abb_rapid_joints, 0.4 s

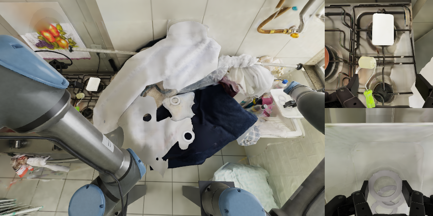R joints -132 -158 -58 -45 98 134, 569 -878 6, 20 1 -98, -6 100 0, 56. L joints -43 -114 -112 -29 74 45, 564 544 210, 37 0 -93, -1 -100 0, 88. Camera 68 -1 901, 47 2 -88, 2 -100 -1
T_ROB_R: MoveAbsJ [-131.8,-158.1,-58.1,-45.4,98.1,134.2], vmax, fine, tool0;
T_ROB_R: g_MoveTo 56.4;
T_ROB_L: MoveAbsJ [-42.7,-113.8,-112.1,-28.8,74.0,44.7], vmax, fine, tool0;
T_ROB_L: g_MoveTo 87.6;

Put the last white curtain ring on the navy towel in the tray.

T_ROB_R: MoveAbsJ [-131.8,-158.2,-58.0,-45.4,98.1,134.1], vmax, fine, tool0;
T_ROB_R: g_MoveTo 75.6;
